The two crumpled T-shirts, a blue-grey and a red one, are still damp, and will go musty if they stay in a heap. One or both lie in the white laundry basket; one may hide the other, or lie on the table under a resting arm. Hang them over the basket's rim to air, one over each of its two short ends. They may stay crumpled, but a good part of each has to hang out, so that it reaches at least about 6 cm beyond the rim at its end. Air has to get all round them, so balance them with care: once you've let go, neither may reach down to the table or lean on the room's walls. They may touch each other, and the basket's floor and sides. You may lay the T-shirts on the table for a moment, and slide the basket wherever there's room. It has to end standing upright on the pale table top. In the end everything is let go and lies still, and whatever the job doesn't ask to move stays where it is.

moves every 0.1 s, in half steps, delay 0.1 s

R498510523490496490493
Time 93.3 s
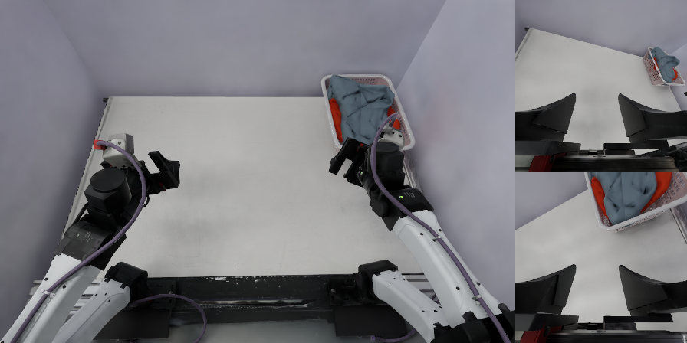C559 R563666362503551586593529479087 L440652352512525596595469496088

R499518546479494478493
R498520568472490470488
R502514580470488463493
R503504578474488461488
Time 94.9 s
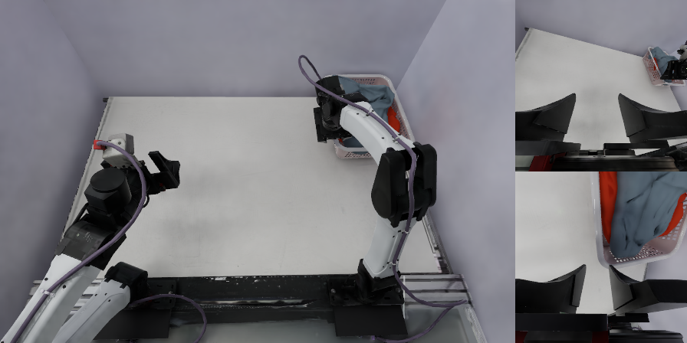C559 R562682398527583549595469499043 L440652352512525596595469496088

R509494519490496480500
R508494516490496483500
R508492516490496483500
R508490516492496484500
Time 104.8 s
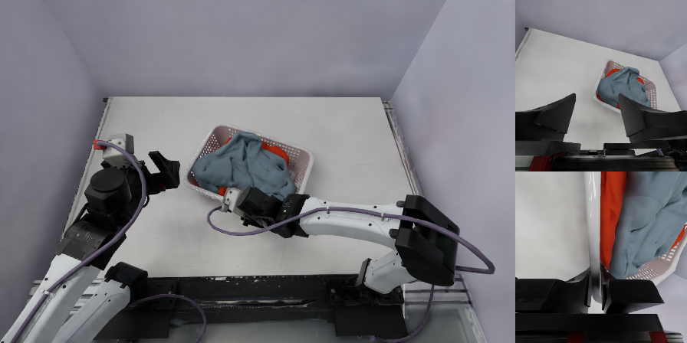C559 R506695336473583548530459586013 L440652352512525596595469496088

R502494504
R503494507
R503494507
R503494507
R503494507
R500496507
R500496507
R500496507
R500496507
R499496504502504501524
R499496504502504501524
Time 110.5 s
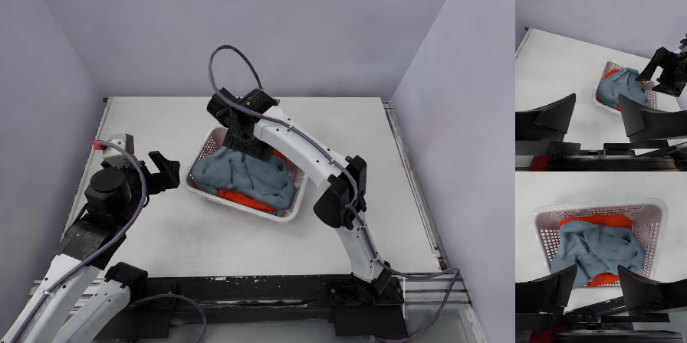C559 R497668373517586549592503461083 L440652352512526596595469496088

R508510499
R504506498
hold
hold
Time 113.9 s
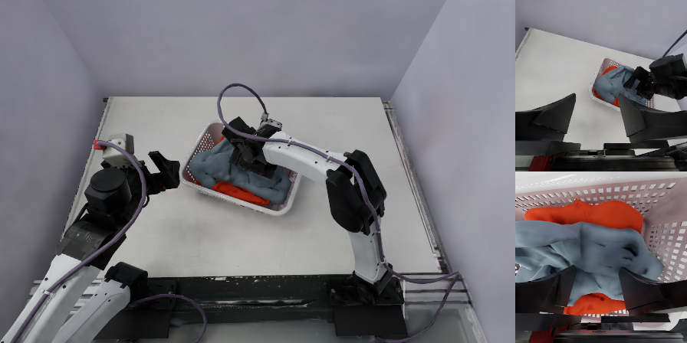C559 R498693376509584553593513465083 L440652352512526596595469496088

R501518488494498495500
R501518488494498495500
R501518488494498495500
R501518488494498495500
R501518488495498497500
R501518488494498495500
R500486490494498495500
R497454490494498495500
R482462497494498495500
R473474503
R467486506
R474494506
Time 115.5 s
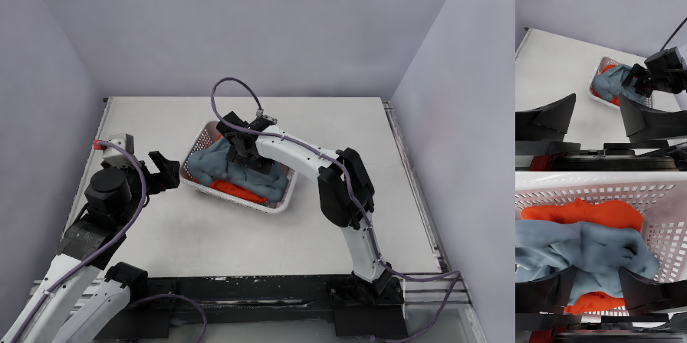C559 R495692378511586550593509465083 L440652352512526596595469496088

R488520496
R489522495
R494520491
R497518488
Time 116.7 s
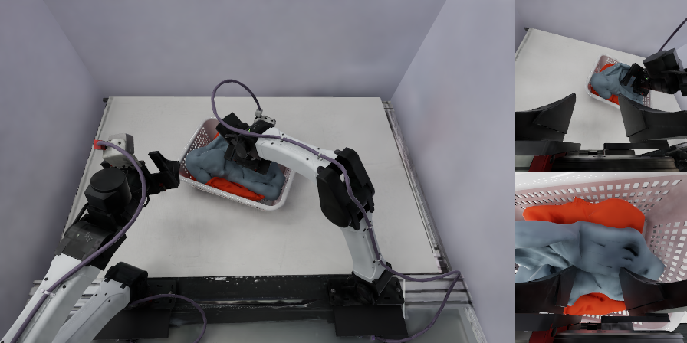C559 R493693380507584554593514465083 L440652352512526596595469496088

R504516481495500494500
R504516481495500494500
R504516481495500494500
R504502481495500494500
R504488481495500494500
R495484487495500494478
R486480492495500494478
R484482491495500494484
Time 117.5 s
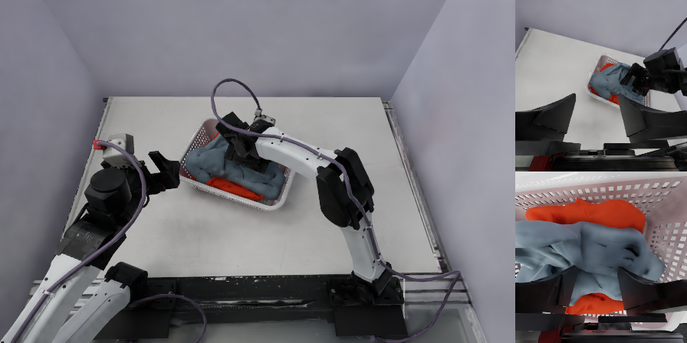C559 R492693381508585553593513465067 L440652352512526596595469496088

R493494485495500494492
R496500485497502498494
R495502487498500499494
R495506487498500499495
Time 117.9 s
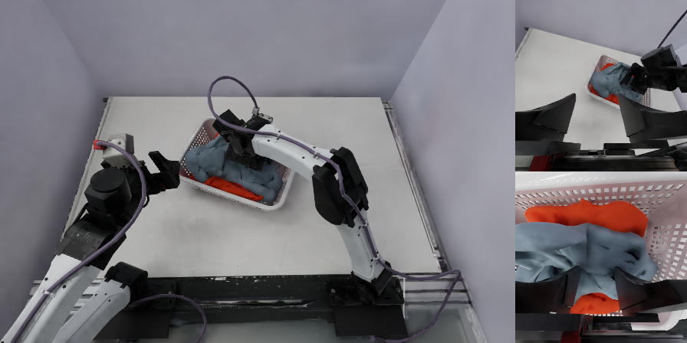C559 R492693381509585552593511465065 L440652352512526596595469496088

R496512485498500499505
R496518485
R496524485
R496522485
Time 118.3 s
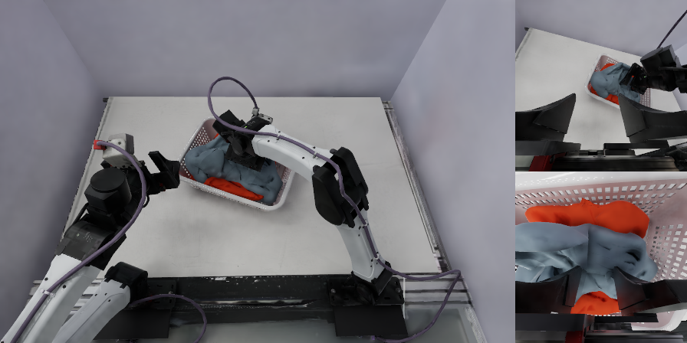C559 R492693381508585552593512466062 L440652352512526596595469496088

R499520484497502498490
R500520483
R501520481496502495486
R501520481495502494489
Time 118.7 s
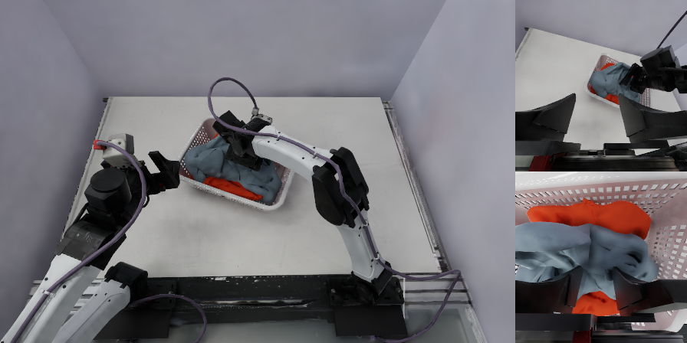C559 R491693381507584553593514466057 L440652352512526596595469496088

R501518481495502494490
R502518480495502494491
R501518481495502494491
R501518481495502494490
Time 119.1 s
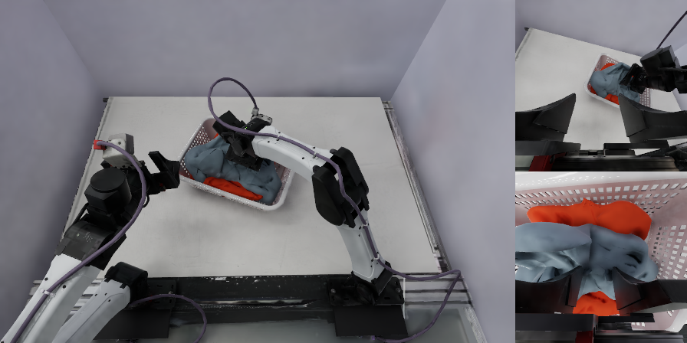C559 R491694381507584553593514466057 L440652352512526596595469496088

R502518480495502494490
R501518481495502494490
R501518481495502494490
R501518481495502494490
R501518481495502494490
R502518480495502494490
R501518481495502494490
R501518481495502494490
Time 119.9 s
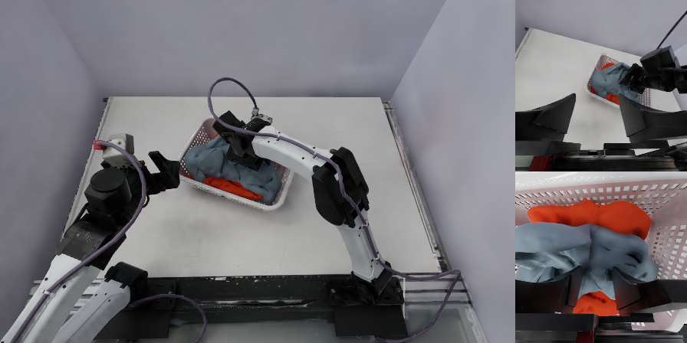C559 R491693382508584553593513466056 L440652352512526596595469496088

R500518480494500495490
R500518480494500495490
R500520480494500495490
R500520480494500495490
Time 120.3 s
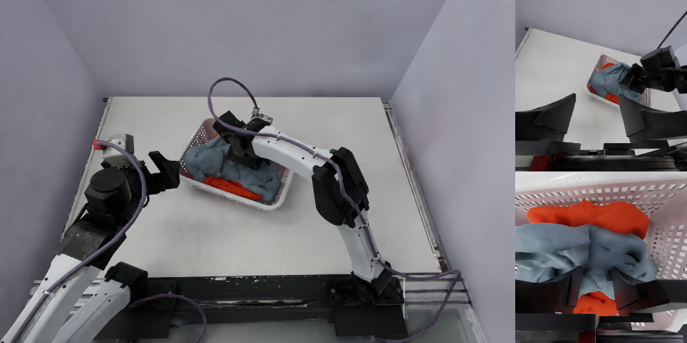C559 R491693382508584554593513465055 L440652352512526596595469496088

R500518480494500495490
R500518480494500495490
R500520480494500495490
R500518480494500495490
R500518480494500495490
R501496478494500495490
R501474478494500495490
R504448478494490495490
R506426477495482497490
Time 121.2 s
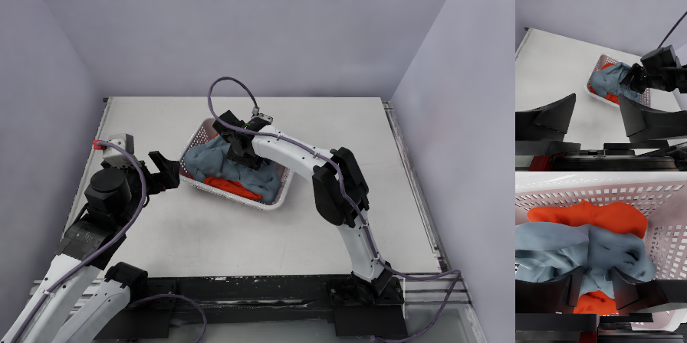C559 R492692381508584553593513466051 L440652352512526596595469496088

R507410476495472497460
R509388477497466498460
R512366477498462499460
R515350479502460501460
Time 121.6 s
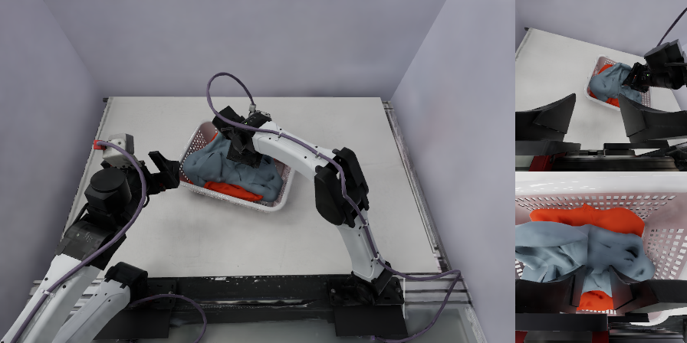C559 R491689379505587549597508476046 L440652352512526596595469496088

R513360485508470503460
R507376490511480508475
R505390494516490509477
R502398497515494510477
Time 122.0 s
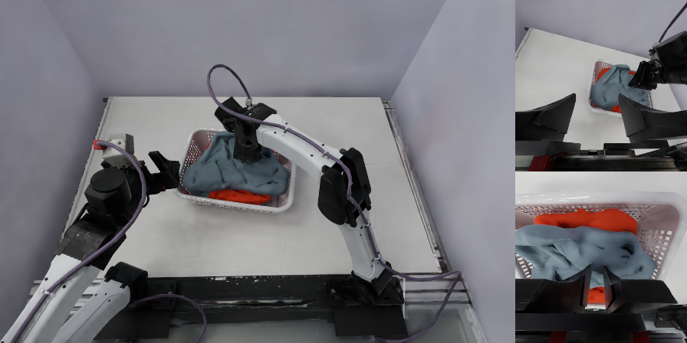C559 R493684377502589545599505487023 L440652352512526596595469496088

R500400500516496512477
R500398500516496512490
R500404500516498512490
R499420502515500510490
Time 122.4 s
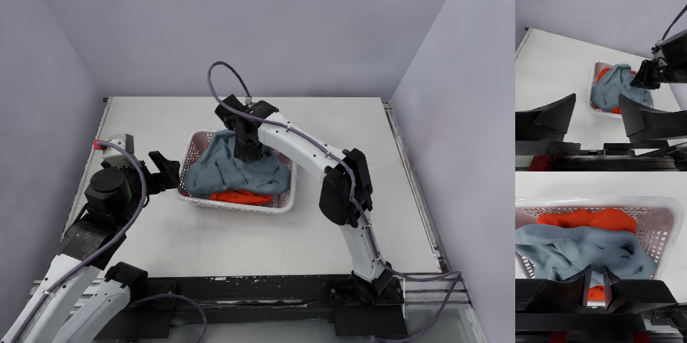C559 R493678377499588547599507489023 L440652352512526596595469496088

R500448500510500507490
R499486502
R498516503
R499526504
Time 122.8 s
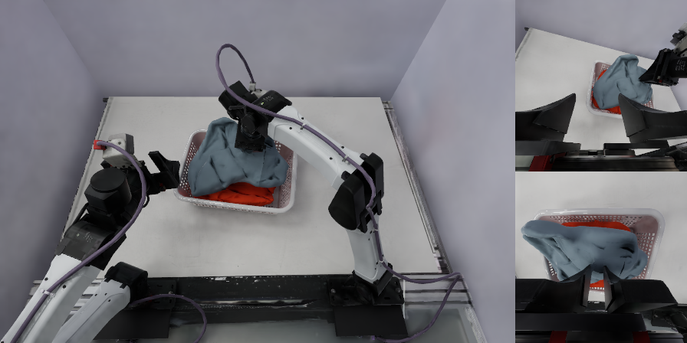C559 R493668377495585552599512490023 L440652352512526596595469496088

R499524504
R499524504
R499524504
R499522504
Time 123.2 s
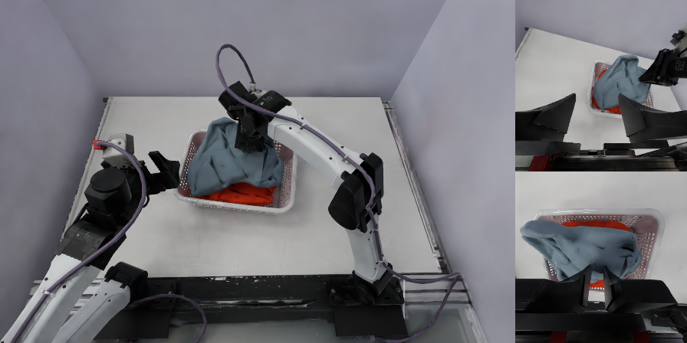C559 R493669377495586552599512490023 L440652352512526596595469496088

R499516504
R499508502
hold
hold
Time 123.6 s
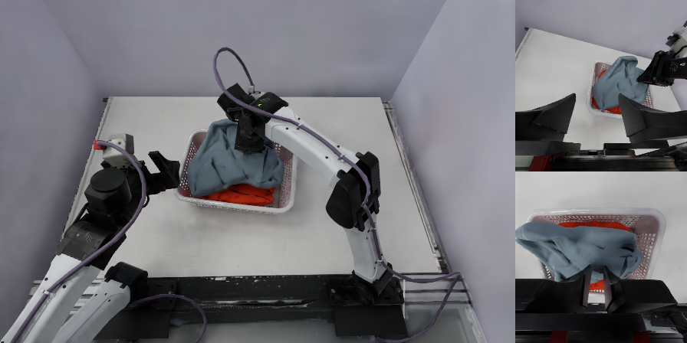C559 R493671378497586551599510489023 L440652352512526596595469496088

hold
R504476498
R509450494
R514424490
R520406485502500501490
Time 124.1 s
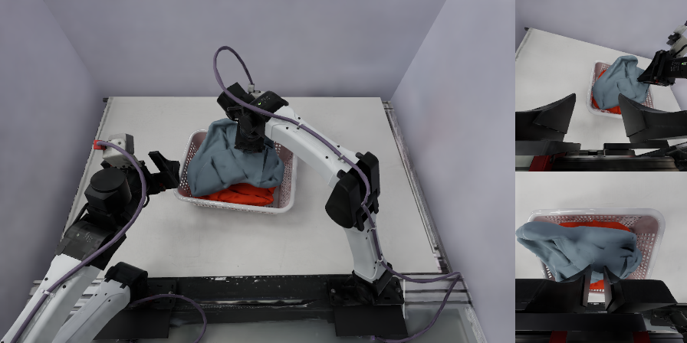C559 R493667378496586552599511489023 L440652352512526596595469496088

R531400478505500503490
R541406473506500505490
R551406467508500506490
R556382466515500513490
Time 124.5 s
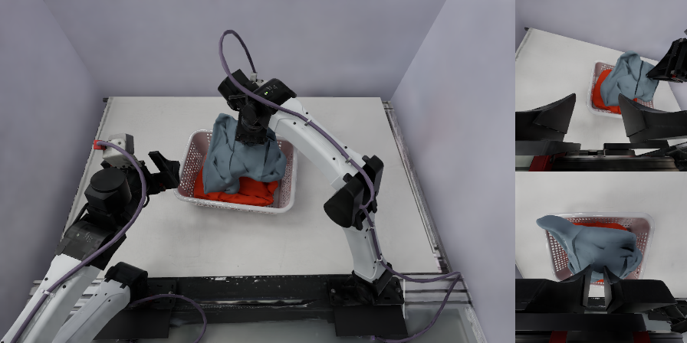C559 R495659376496585553599512489023 L440652352512526596595469496088

R549390473515500513490
R540416479510500510490
R525452489506500505490
R515476493
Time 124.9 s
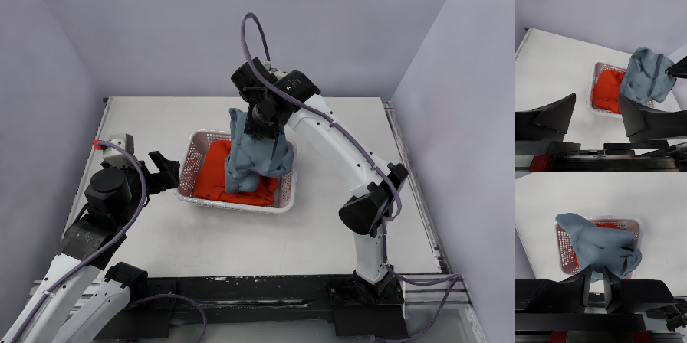C559 R500647373492582557598517489023 L440652352512526596595469496088

R511478495
R510476497
R508476499
R507478497
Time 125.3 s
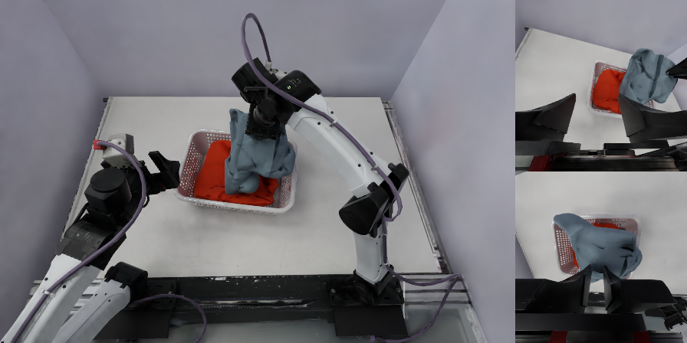C559 R500648373492582557598517489023 L440652352512526596595469496088

R507478497
R505478496
R504482498
R500490500
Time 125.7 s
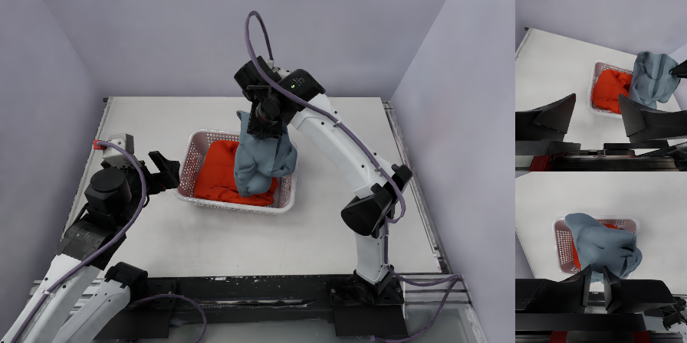C559 R502645372492581558598518490023 L440652352512526596595469496088

R496496502
R495500504
R495500504
R496502502
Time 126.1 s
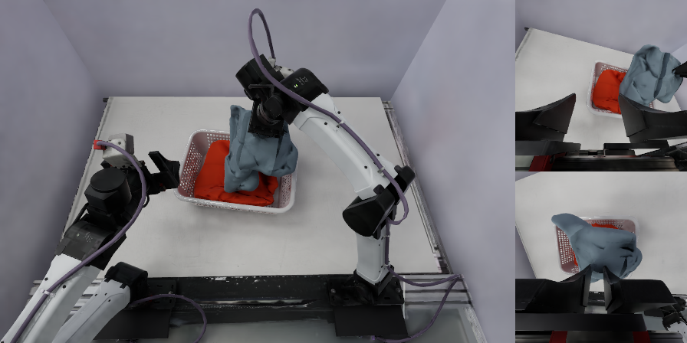C559 R502644373491581558598518490023 L440652352512526596595469496088

R496504502
R496506502
R496506502
R496506502
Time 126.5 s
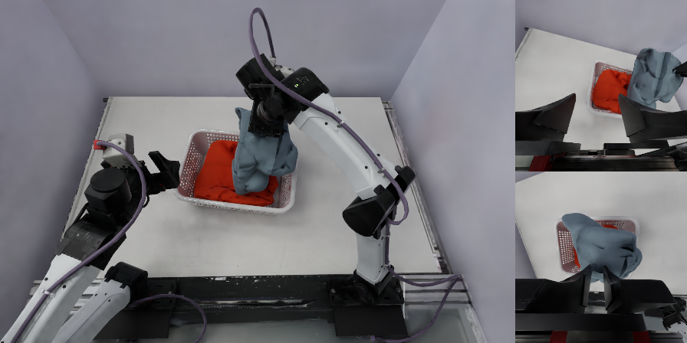C559 R502644373491581559598518490023 L440652352512526596595469496088

R496504502
R496504502
R496504502
R496504502
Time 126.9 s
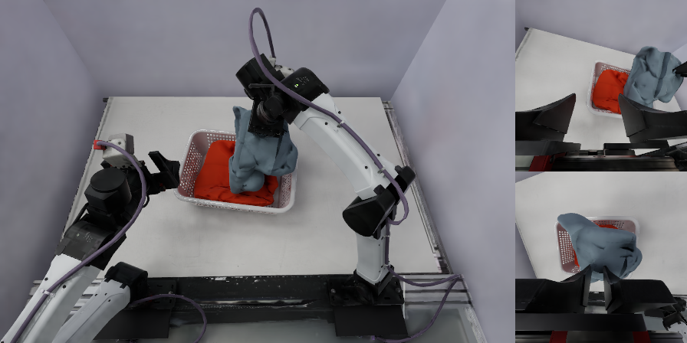C559 R502644373491581559598518490023 L440652352512526596595469496088

R496504502
R496504502
R496504502
R497504500
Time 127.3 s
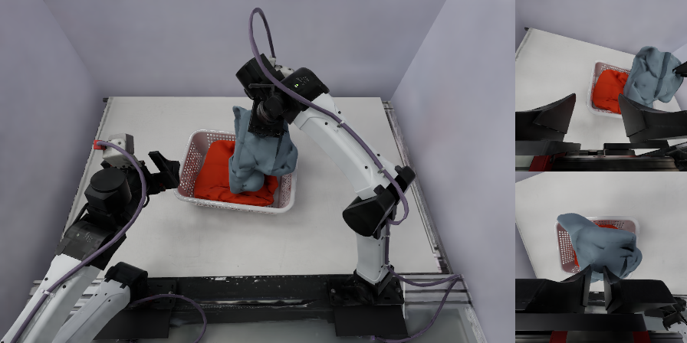C559 R502644373491581559598518490023 L440652352512526596595469496088

R497504500
R497504500
R499504502
R499504502
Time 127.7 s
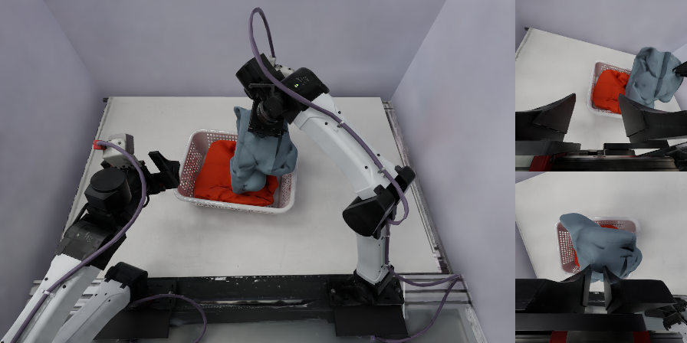C559 R502644373491580559598519490023 L440652352512526596595469496088

R500504500
R498504499
hold
hold
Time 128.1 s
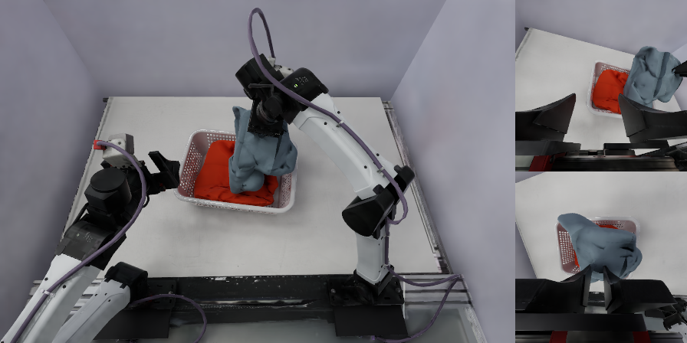C559 R501644373491580559598518490023 L440652352512526596595469496088

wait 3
R529494491499486492490
R557486486496472485490
R556486484496472485490
R574470476496464485490
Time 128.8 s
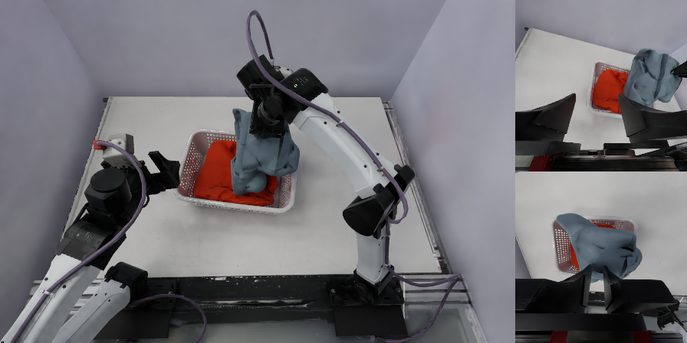C559 R506646374491582556599512497023 L440652352512526596595469496088

R583458466497456483490
R568464463496462485490
R578468460496458482490
R584478459494454478490
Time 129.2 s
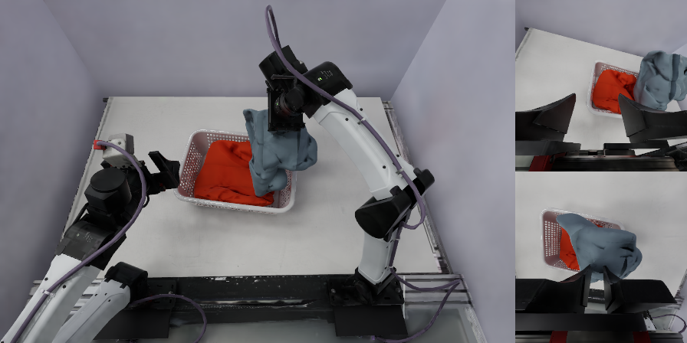C559 R514641372488582556599507510023 L440652352512526596595469496088

R567488462491460481490
R576488463496456485490
R576488463500448490490
R587492464503440492490
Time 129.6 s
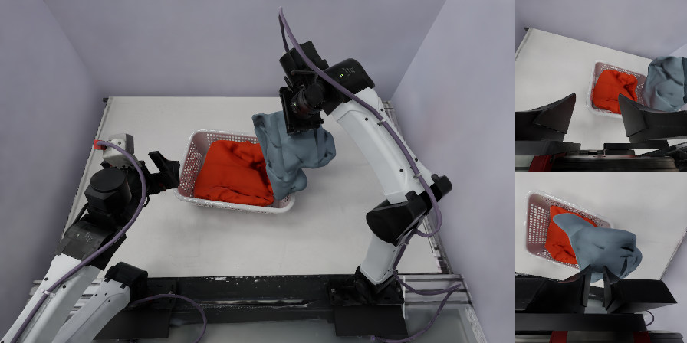C559 R525641369487585551596499527023 L440652352512526596595469496088

R590484474510436497490
R583484481513432499490
R577490482513428499490
R573498481510426497490
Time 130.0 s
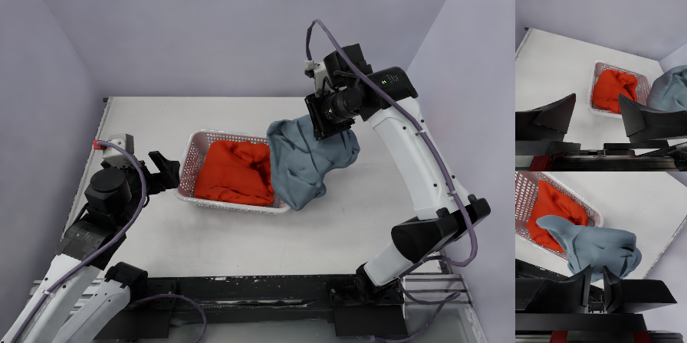C559 R544640367476583549586495551023 L440652352512526596595469496088

R571504480510424497490
R561512480508424499490
R554520472508424499490
R544540470502436501490
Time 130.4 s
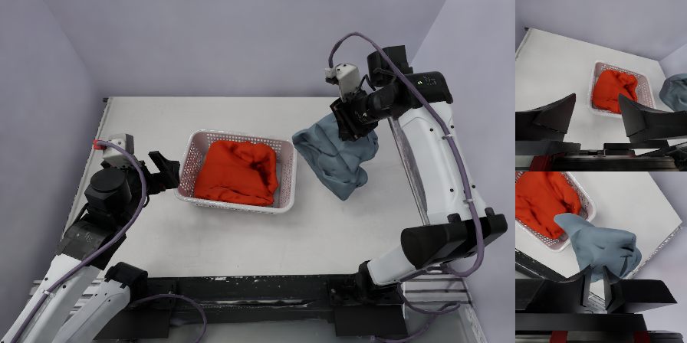C559 R557642368468583545572490569023 L440652352512526596595469496088

R532554466495448504490
R516554467491460506490
R505562472489470509490
R502568477489478509490
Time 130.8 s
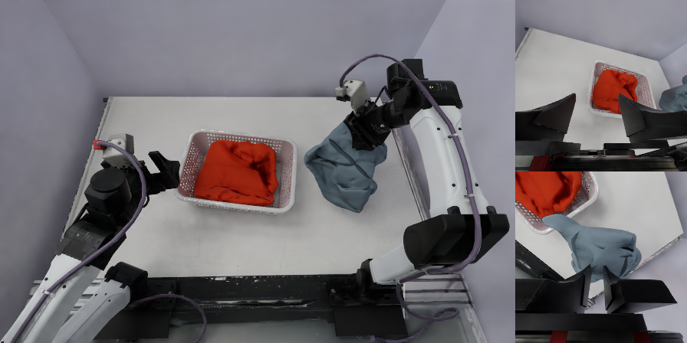C559 R564652366463586535558492581023 L440652352512526596595469496088

R501578481486486510490
R508576499490490507490
R513572517493492510490
R513566524495492511490
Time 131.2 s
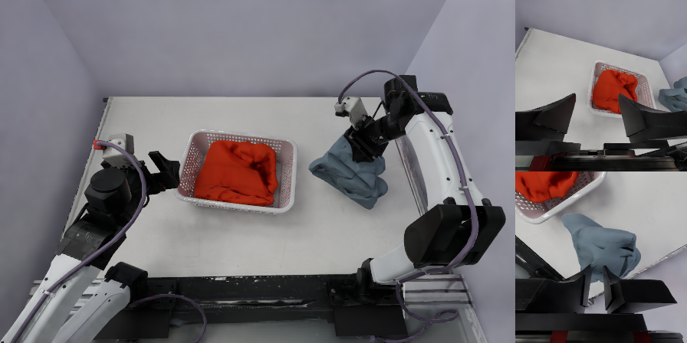C559 R567662366463588530557496582023 L440652352512526596595469496088

R520566534495492511490
R525564540496492509490
R525554540496492509490
R526556543497492510490 L518512506489502505495
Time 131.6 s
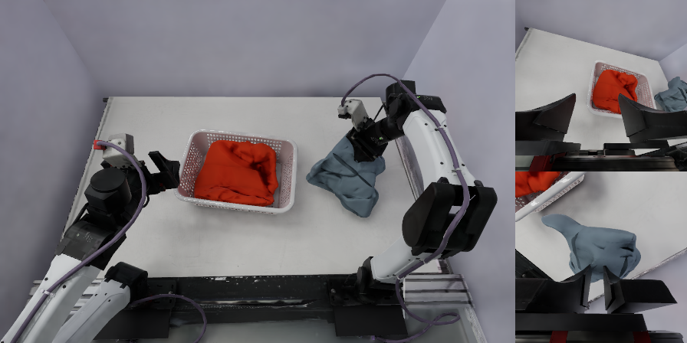C559 R573674373462589528557498582023 L440652352512526596595469496088

R526552546500492510490 L539526511479506509495
R522540545503492510490 L545530513472506512500
R523540551505492511490 L549532513468506514495
R522544552505492511490 L543528511468504514495
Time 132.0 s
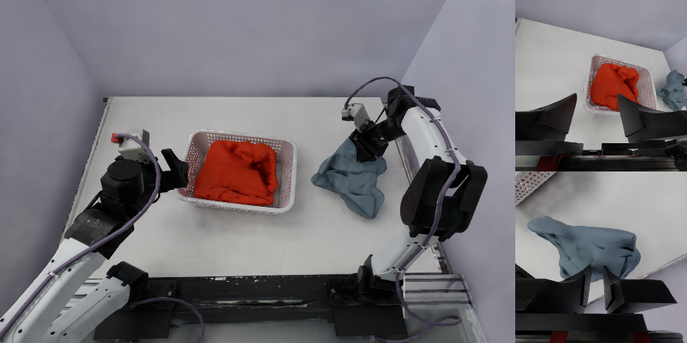C559 R579682379462589526557500582023 L447658355515539591596474495083

R519542548505492511490 L539524508472502512500
R521552547505492511490 L541526508471504513495
R521554547506492509490 L544530507468504514495
R517550544506492509490 L541528508470504515500
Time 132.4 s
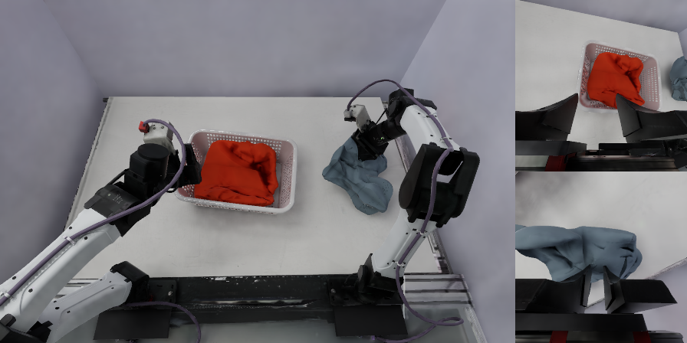C559 R584692387462589526556500583023 L456663357516556582598480495075

R517556544506492509490 L549534508464504516495
R519562543505492511490 L551540507460506518495
R515552530504492508490 L538530502470504515500
R512554521500496510484 L542536500466504517494
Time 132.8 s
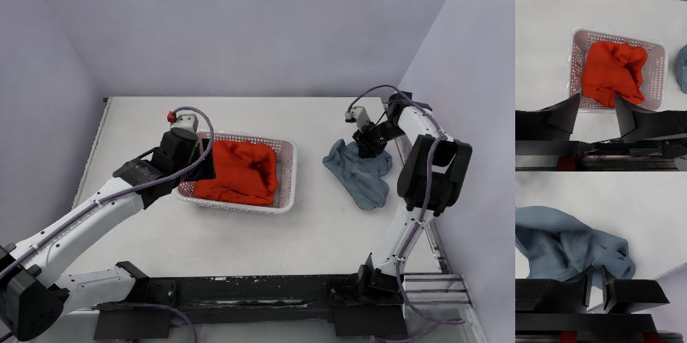C559 R588701393462588528555498583009 L465668361513570571599487494070

R508552520499496509491 L547540497460506518495
R501538513499494509536 L565542505454510519492
R496534502495494511536 L569552503449512520495
R493528493495494511531 L565558492445512522492
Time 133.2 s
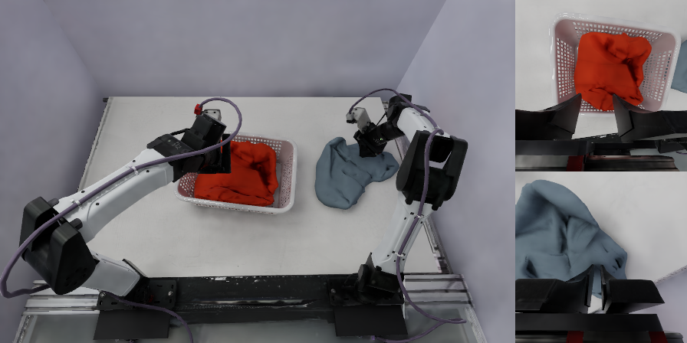C559 R590706397462588528555497584043 L476675365509583555599494492061

R491512489495496511500 L563554488444512524495
R489474487497496510522 L538536481457510519500
R488446486497496510522 L512522469471506513500
R486426485497498510519 L486506461481502509500
